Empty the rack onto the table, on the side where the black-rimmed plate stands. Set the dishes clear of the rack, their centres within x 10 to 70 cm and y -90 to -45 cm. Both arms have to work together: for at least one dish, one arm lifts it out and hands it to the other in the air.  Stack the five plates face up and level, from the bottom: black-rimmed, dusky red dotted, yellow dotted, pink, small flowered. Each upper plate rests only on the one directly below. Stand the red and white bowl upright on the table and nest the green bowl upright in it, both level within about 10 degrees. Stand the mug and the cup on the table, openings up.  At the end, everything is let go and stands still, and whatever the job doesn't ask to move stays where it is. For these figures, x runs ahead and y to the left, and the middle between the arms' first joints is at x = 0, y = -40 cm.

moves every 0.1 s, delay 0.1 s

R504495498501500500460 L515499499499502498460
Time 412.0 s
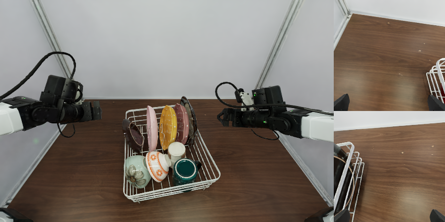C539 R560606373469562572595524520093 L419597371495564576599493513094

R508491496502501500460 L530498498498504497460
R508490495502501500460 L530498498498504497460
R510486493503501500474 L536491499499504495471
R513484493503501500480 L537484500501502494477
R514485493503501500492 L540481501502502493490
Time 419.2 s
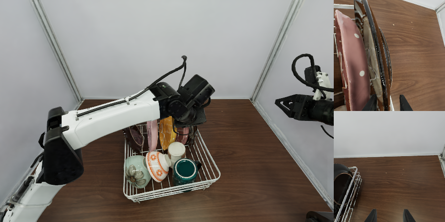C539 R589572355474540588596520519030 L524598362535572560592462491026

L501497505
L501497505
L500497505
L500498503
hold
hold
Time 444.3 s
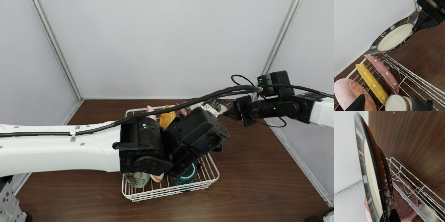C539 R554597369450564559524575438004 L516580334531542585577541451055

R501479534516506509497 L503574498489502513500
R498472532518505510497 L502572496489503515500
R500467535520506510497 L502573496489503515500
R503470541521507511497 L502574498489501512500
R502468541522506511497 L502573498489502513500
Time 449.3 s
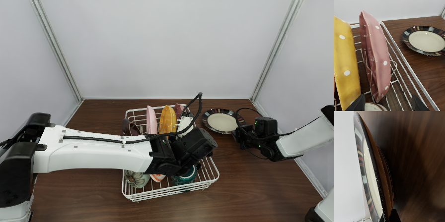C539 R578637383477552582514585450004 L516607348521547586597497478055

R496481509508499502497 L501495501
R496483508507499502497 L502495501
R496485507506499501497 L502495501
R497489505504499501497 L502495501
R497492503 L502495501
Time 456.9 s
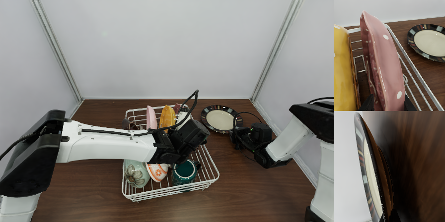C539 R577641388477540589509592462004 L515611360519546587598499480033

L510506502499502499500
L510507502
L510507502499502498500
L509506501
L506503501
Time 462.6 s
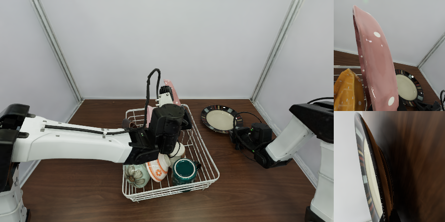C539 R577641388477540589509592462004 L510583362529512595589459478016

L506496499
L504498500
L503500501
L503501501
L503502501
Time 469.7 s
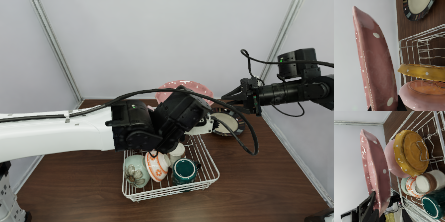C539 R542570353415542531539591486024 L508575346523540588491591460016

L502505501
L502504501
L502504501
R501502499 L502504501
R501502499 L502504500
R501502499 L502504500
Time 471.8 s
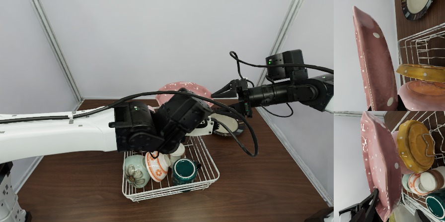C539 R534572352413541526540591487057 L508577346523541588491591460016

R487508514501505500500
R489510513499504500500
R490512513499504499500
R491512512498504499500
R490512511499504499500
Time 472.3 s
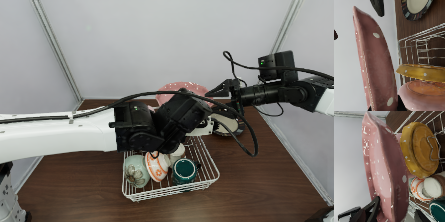C539 R530573354413541527539591489057 L508577346523541588491591460016

R491510511499504500500
R493508510499504500500
R496508509499504500500
R498508508499504499500
R498508507499504499500
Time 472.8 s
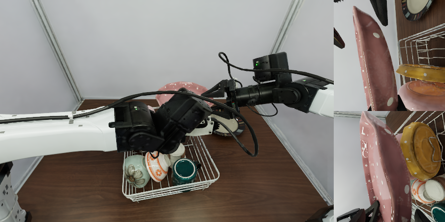C539 R527573355413540527539592489057 L508577346523541588491591460016

R498509507499504499500
R498509507498504499500
R499509506498503499500
R500509504498502499500
R501507502
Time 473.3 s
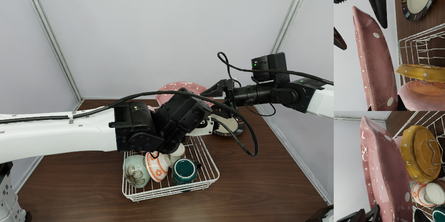C539 R527574356413541529539591488057 L508577346523541588491591460016

R501505500
R500503499
R500502499
hold
hold
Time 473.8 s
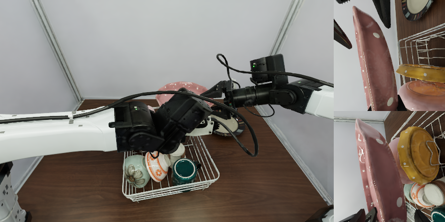C539 R527575357414541530539591487057 L508577346523541588491591460016

R500500499500500500460
R500500499500500500460
R500500499500500500460
R499497499501499501480
R499496499501499501482
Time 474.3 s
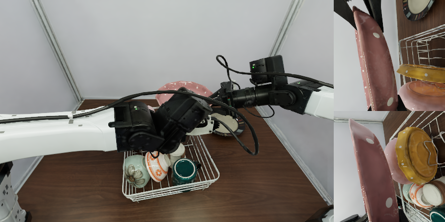C539 R527576357414542530540591486018 L508576346522540589492591460016

R499498498499499501483
R499498498499499501483
R499498498
R500498498
R499498498
R499498498
R499498498
R499498498
R500498498
R500498498
R500498498
R499498498
R499498498
R499498498
R499498498
R499498498
R499498498
R499499498
R499498498
R499498498
R499498498
R499499498
R499499498
R499498498
R499499498
R500499498
R500499498
R499494498501499501490 L499501499500500500540
R498489499503499502490 L499501499500500500540
R498483499506499503490 L497500492499500500534
R497470509516500505490 L493502483
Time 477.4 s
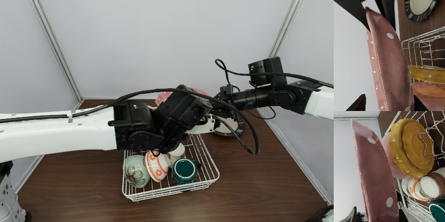C539 R527579354414545524540589477017 L509575347524539589491592462054

R498466515520501505490 L489500471497498499500
R498467516521502504490 L485499462497497500500
R499468517521502504490 L483509457493496497500
R499468518522503504490 L482521456489495496500
R499468518522503504490 L483527469489494497500
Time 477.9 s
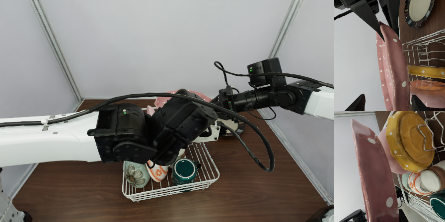C539 R527579352413545521540588475017 L509570335529538588493592462055

R503471520520505504490 L483540478485491496500
R508475522518507504490 L483549484482489493500
R513481525515511504490 L483553489480486490500
R517488526511513503490 L485556491480485488500
R524496529509517503490 L486554496481484486500
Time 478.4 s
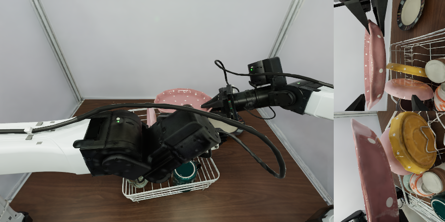C539 R527578353413543523538589476017 L507574328528545585508587451055

R528503532506520502490 L486552501482483485500
R531510535505523501490 L486549507484481484500
R532512538505525501490 L487545511485480483500
R533513540507526500490 L487542517487479482500
R535513542508527500490 L488542519488479481500
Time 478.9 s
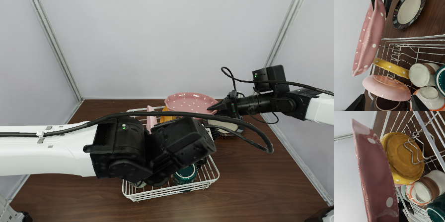C539 R535586359419547534534586462017 L505582329526550583534576444055

R536511545511527499490 L489542519489480481500
R537510547512527499490 L490541518490480481500
R529502541514522499490 L492537512491485487500
R530504542514522498490 L492537512492485486500
R531508544513522497490 L492539513492484486500
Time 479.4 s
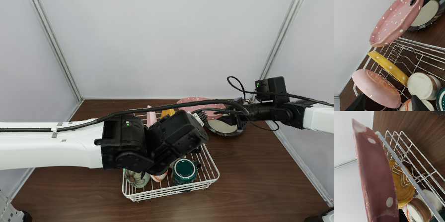C539 R544596366430552549527583451017 L503584336523549584560561448055

R528506540513520497490 L491540511492486490500
R534512542512522496490 L490539513493485488500
R537514542513523495490 L490542513493485487500
R533508539514520496490 L491543510493487490500
R537509541514522495490 L490542511493486489500
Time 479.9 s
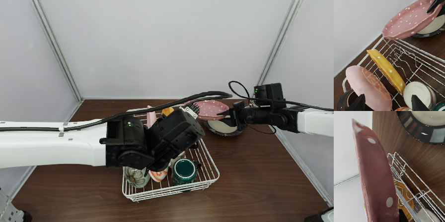C539 R551604373440555559522582446017 L503587339522547586576547455055

R540509542515523494490 L491540510493485487500
R536504539515521494490 L491541508493486490500
R540507541515522493490 L491544507493486489500
R544508541515522493490 L491546506493486488500
R541505539516520493490 L490545505493487490500
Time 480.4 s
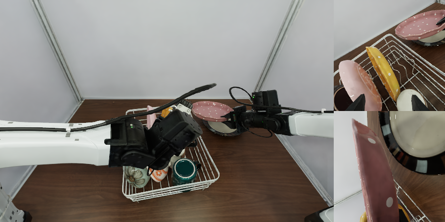C539 R559613380453558567518580443017 L503588342522545586587530462055

R545507538515520492490 L490546503493486489500
R544506535515519492490 L491545501493487488500
R541504534516518492490 L491546500492487489500
R535498529516516493490 L490544500493489494500
R529498524515513494490 L492542503494491496500
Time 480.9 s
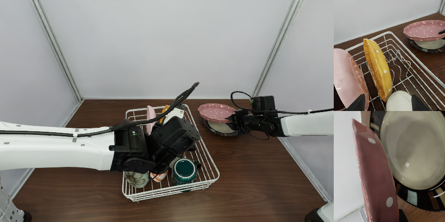C539 R568623386465560572515579441017 L504592342522545587594512469055

R524496521515511494490 L492544506494492498500
R522497520515510495490 L492546507494493500500
R522498519514510495490 L491547508494493501500
R522497518514510495490 L490546508494494502500
R522494518514510495490 L491544506494495502500
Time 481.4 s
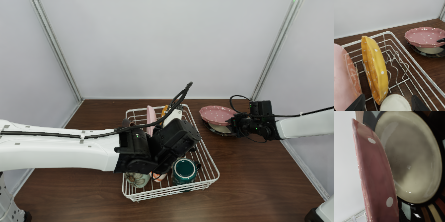C539 R569628388467560573515580441017 L505595344522544587596504473055

R522492518514510495490 L491544506494495503500
R522492518514509495490 L492544505493495503500
R523492517514509495490 L491545505493495503500
R522492516514509495490 L491544503493496504500
R521491514513509495490 L490541502493496504500
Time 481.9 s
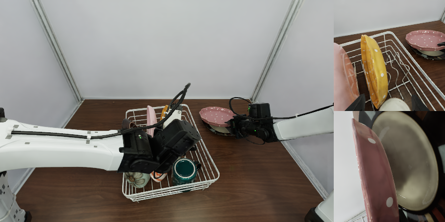C539 R570631389468559574514580442017 L505596346522543588597502475055

R520490513512509495490 L490540501493497504500
R520490513511509494490 L490541500493497505500
R520490513511509494490 L490541500493497505500
R520490513511509495490 L489541500493497505500
R519489513511508495490 L490538500493497505500
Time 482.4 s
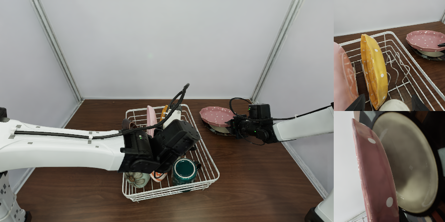C539 R570631389469558575514581443017 L505599346521543588597502476055

R517488513511507495490 L493526499495498503500
R513486512510506496490 L496510498497499501500
R507485511509504498490 L498501498
R502485509508502499490 L498498499
R499487508506500500490 L499497499
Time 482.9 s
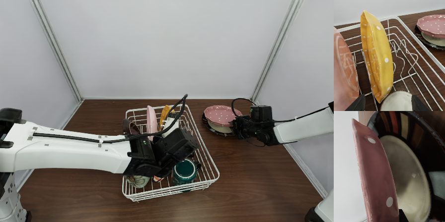C539 R575631391477556580514583446017 L503607346518549585597503478055

R497490505504499501490 L499496499
R497495502 L500496500
R497497501 L500496500
R497498500 L500496500
R498498500 L500496500
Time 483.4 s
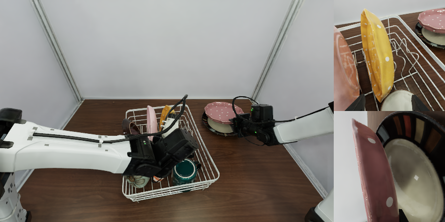C539 R576629392477552582514585450017 L502608346517549585597504478055

R498498500 L500496500
R498498500 L500496500
R498499500 L500496500
R498498500 L500496500
R498498500 L500496500
R498499500 L500496500
R499499500 L500496500
L500497500
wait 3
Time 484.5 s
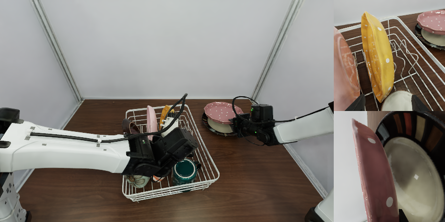C539 R575629392476552582514585450017 L502607346518549585597504478055

hold
R497506503
R495511505500501500490
R494514506
R495516508501502499490
R494512509502502499490
R493507510504502499490
R494509509503502499490
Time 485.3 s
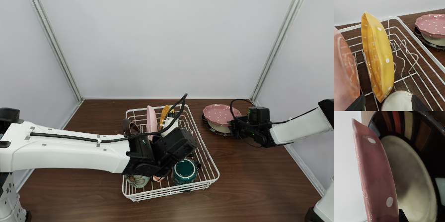C539 R574633393476553582514585449017 L502607346518549585597504478055

R495511508
R496513508
R497514506
R498512504
R499511502498502498490
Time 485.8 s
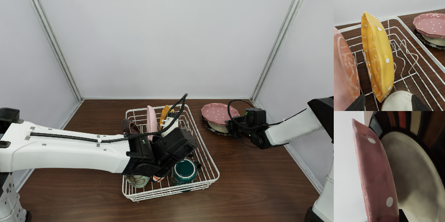C539 R572634395476549584514587453017 L502607346518549585597504478055

R499511501498502498490
R499511501498502498490
R499511501498502498490
R500511501497502498490
R501511499497501499490
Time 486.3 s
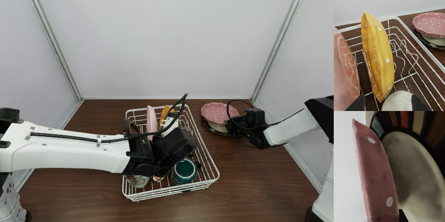C539 R572635396477548585514588454017 L502607346518549585597504478055

R502510497496501499490
R502510495496501499490
R502510495496501499490
R502510495496501499490
R502510495496500499490
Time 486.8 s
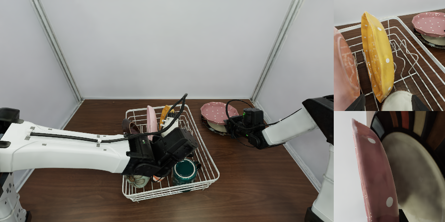C539 R572635397478548585513588454017 L502607346518549585597504478055

R502510495496500499490
R502510495496500499490
R502509495496500499490
R502509495496500499490
R502509495496500499490
R502509496496500499490
R502509496496500499490
R502509496497500499490
R502509496497500499490
R502508496497500499490
R501508496497500499490
R501508496497500499490
R501508496497500499490
R501508496497500499490
R501507496 L500500500500499500478
R501507496 L500500500500499500478
R501506497 L500500500500500500485
R501506497
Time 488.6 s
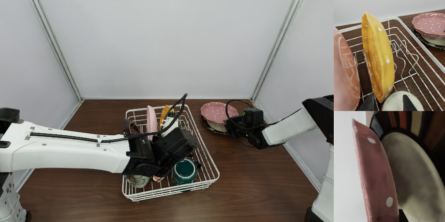C539 R572635397478548585513588454017 L502607346518549586597504478034

R500506497
R501506497
R501505497 L501504505
R501505497 L502508510
R500505497 L504512517
R500505497 L505516522
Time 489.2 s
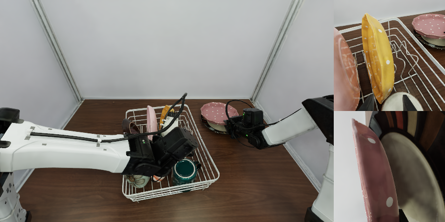C539 R572635397478548585513588454017 L502606347518548586598503478033

R501504497 L506519520
R501504497 L508520517498502501500
R501504498 L510515513498503500500
R500504497 L511512512498503499500
R500503497 L511511511498503499500
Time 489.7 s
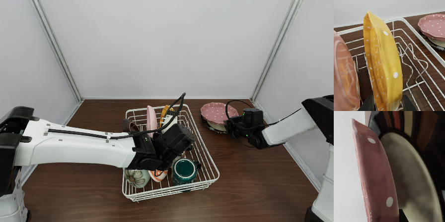C539 R572635396478548585514587454017 L502610354515547587598505481033

R500503497 L512510511498503499500
R501503498 L512509511499504499500
R501503498 L511509511499504499500
R501503498 L510508509499503499500
R500502498 L509508507498503499500
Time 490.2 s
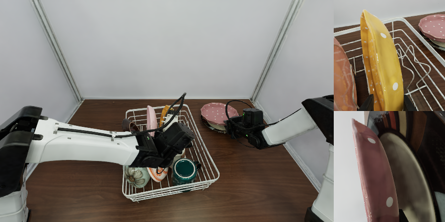C539 R572636396478549585514587453017 L502612357515547587598504481033

R500502498 L509507504498503500500
R500502498 L509506503498503499500
R500502498 L509505503498503499500
R500502498 L508506503498503499500
R500502498 L507505503498503500500
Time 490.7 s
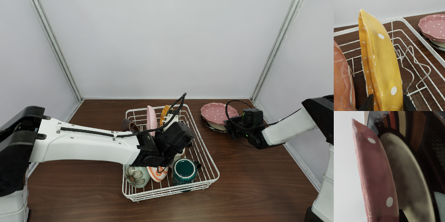C539 R572636396478549585514587453017 L503613358516547587598504480033

R499502498 L504504502
R500502499 L503501501
R500502499
R500502499
R500502499
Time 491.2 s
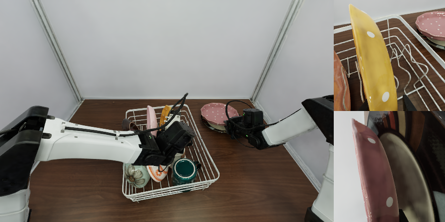C539 R572636396478549585514587453017 L505614358518549585597504477033

R500502499
R500502499
R499502499
R499502499 L499500500500499500467
L500500500500499500467
L499500500500499500482
L501500499500501500484
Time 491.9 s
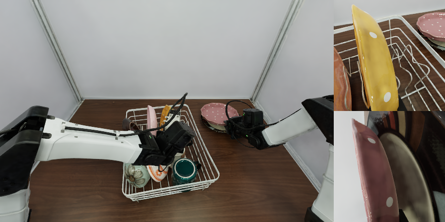C539 R572636396478549585514587453017 L504614358517549586598504478017

L501500499500501500484
L501500499500501500484
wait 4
R500502499 L498488503503500492490
R500502499 L495476507506499485490
L492464508508499477490
L490451509510498471490
L489449508510498469490
L489447508511497467490
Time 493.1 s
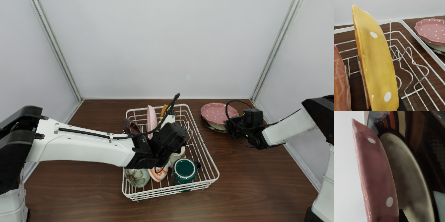C539 R572636396478549585514587453017 L502613358523545587597496477017

L490443507511497467490
L490439507512496466490
L491435506512496467490
L492431506513495468490
L492428505514495470490
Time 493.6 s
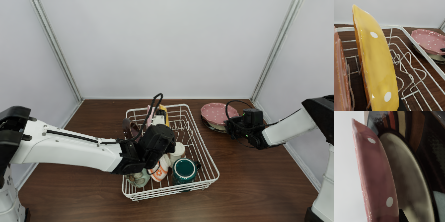C539 R572636396478549585514587453017 L499612358531538587595480475017

L492424505514495471490
L494427505513495473490
L494426505514494474490
L494427504514494474490
L495427504514494476490
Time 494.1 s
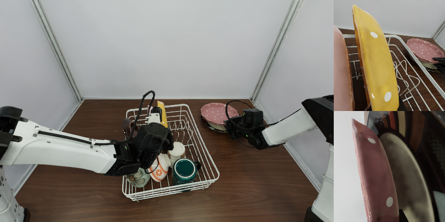C539 R572636396478549585514587453017 L498607358533532589593473475017

L497424503515494476490
L497425503514494477490
L496427504514494478490
L499420504514494480490
L499421504514494480490
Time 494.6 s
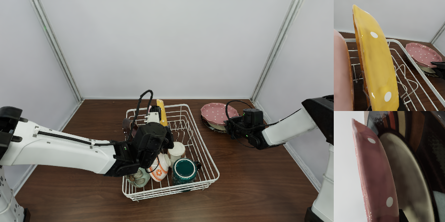C539 R572636396478549585514587453017 L498605358533528590592471475017

L499422504513494480490
L498425503512494479490
L497427502512495479490
L497429502512495480490
L501418502513494481490
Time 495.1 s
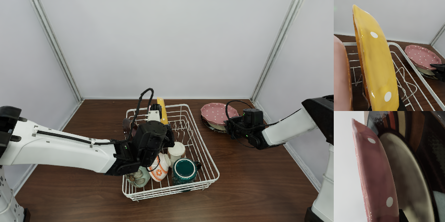C539 R572636396478549585514587453017 L498603359533527591593472475017

L501421502512494481490
L500432502511495483490
L496455500507497488490
L493476501505497493490
L495484501503498495490
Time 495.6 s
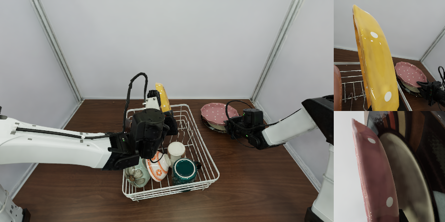C539 R572636396478549585514587453017 L500586359533515593589463474017

L495484501503498495490
L496485501503498495490
L497486500503499495490
L497487500502499495490
L498491500501500497490
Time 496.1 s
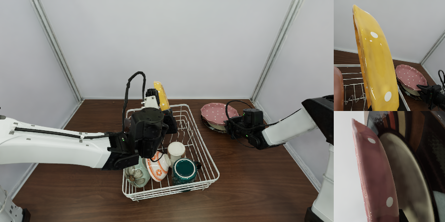C539 R572636396478549585514587453017 L499584360531512594589461475017

L499497500
L501503500
L502506500
L502507500
L502507500
L502507500
L502506500
L502506500
L502506500
L502506500
L502506500
L502506500
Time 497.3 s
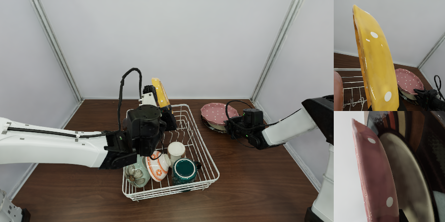C539 R572636396478549585514587453017 L498581359531510595588459475017

L502505500
L502504500
L501504500
L501503500
L500503500
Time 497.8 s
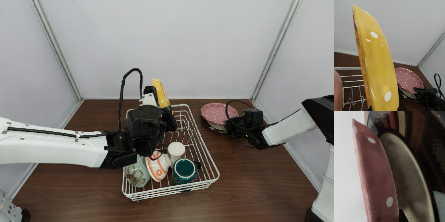C539 R572636396478549585514587453017 L499581359532511594588459475017

L500503500
R500502499497500499516 L502501498501501505490
R500502499494500499516 L504499495502503510490
R500502500489500497515 L506498492504505517490
R499491507492500497500 L509496490505506521490
R499493506487500496500 L512492487506508524490
R499491506485500495500 L514488486507509525490
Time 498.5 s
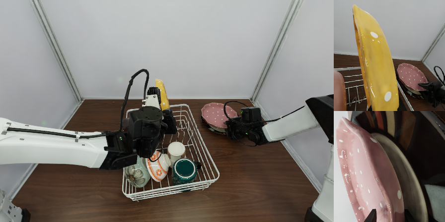C539 R572639394480561577516579441030 L500584358533514593592472472017

R499489506482500494500 L515485487508510526490
R499489506480500494500 L514483488509510526490
R500484501480500494500 L514483489509510526490
R501479499481501494500 L514485489509510526490
R503467493490501496500 L513485490509509524490
